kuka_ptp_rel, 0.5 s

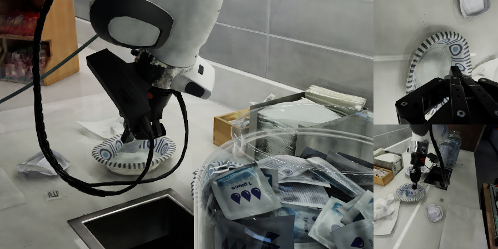R joints 7 21 2 -114 41 127 -30, 564 196 64, -12 53 -84, -14 83 54, 1. Camera 228 -569 406, 48 80 -36, 86 -52 0

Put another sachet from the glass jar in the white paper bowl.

PTP_REL {A1 -0.04, A2 -0.06, A3 0.02, A4 0.06, A5 -0.14, A6 -0.14, A7 0.37}
GRIP(22.2)
